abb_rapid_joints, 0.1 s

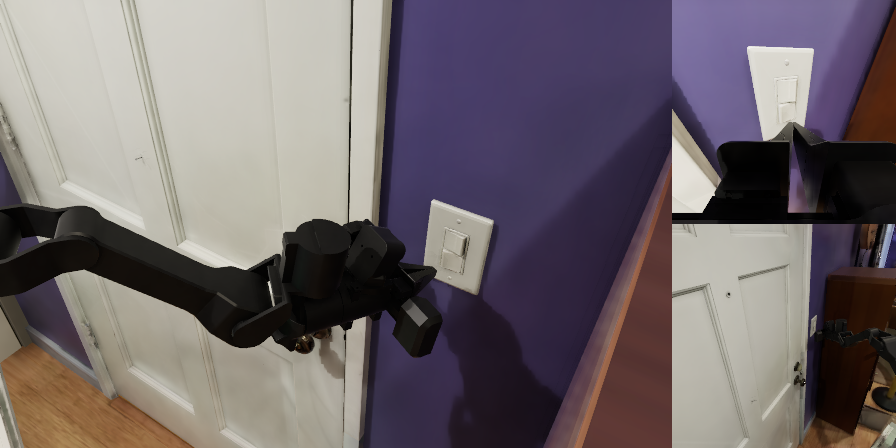R joints -29 147 104 32 -17 -2, 630 -286 89, 97 -19 -17, -20 -98 -2, 0. Camera 200 -592 578, 52 58 -62, 75 -67 0
MoveAbsJ [-28.7,146.8,104.0,32.4,-17.3,-2.0], vmax, fine, tool0;
g_MoveTo 0.0;

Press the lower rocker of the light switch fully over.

MoveAbsJ [-28.6,147.4,105.4,31.7,-17.1,-2.5], vmax, fine, tool0;
